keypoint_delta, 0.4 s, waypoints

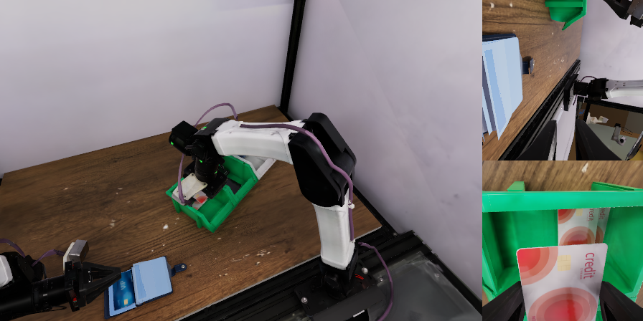R -109 599 466, -18 97 19, -79 -25 55, 53. L -285 604 225, 87 27 41, 23 -96 13, 12. Camera 707, 0 72 70, 100 0 0

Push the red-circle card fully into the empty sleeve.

R502480496476498504486491498 L500500500499504499501496501
